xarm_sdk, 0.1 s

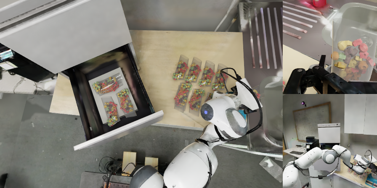R 635 -671 127, 31 -80 -51, -93 -36 0, 88. Camera 438 -208 952, 24 12 -96, 3 -99 -11
arm.set_servo_cartesian([634.7, -670.9, 126.9, -179.6, -59.4, -69.1])
arm.set_gripper_position(850)

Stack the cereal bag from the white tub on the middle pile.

arm.set_servo_cartesian([636.8, -671.1, 127.4, -179.3, -59.6, -69.0])
arm.set_gripper_position(846)
